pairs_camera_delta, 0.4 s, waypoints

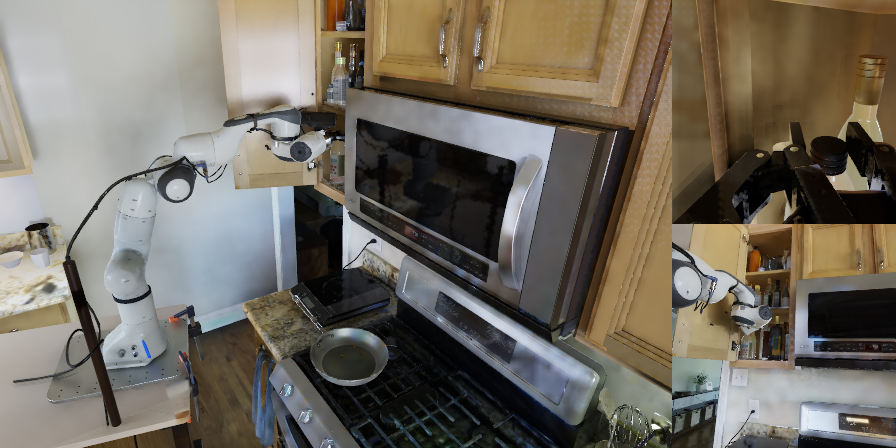R -1 -363 1701, 34 -37 86, 94 13 -31, 37. Camera 1078, 0 -91 -41

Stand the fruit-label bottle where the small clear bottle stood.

position x=+11 y=-5 z=+5 rotation rx=+1.1 ry=+0.7 rz=+0.7 grip=-1
